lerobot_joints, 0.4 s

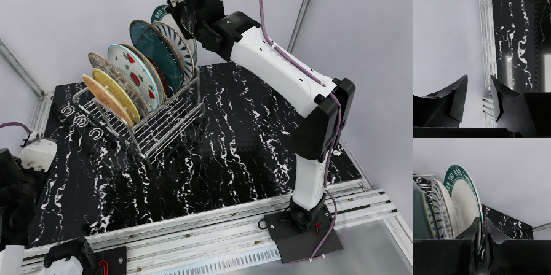R joints 33 108 118 -22 22 -18, 495 -66 391, 96 18 -20, 25 -89 37, 5. L joints 7 31 40 -43 -20 40, 186 412 200, 72 43 -54, -7 -74 -67, 36. Camera -120 2 716, 56 -11 -82, -20 -98 0
{"right_j1.pos": 33.2, "right_j2.pos": 108.0, "right_j3.pos": 117.6, "right_j4.pos": -22.1, "right_j5.pos": 21.7, "right_j6.pos": -17.7, "right_grip.pos": 6, "left_j1.pos": 7.3, "left_j2.pos": 31.1, "left_j3.pos": 39.5, "left_j4.pos": -43.2, "left_j5.pos": -19.6, "left_j6.pos": 40.3, "left_grip.pos": 41}

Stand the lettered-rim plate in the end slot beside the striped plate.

{"right_j1.pos": 35.3, "right_j2.pos": 104.1, "right_j3.pos": 111.8, "right_j4.pos": -16.9, "right_j5.pos": 24.7, "right_j6.pos": -21.4, "right_grip.pos": 0, "left_j1.pos": 7.3, "left_j2.pos": 31.1, "left_j3.pos": 39.5, "left_j4.pos": -43.2, "left_j5.pos": -19.6, "left_j6.pos": 40.3, "left_grip.pos": 41}
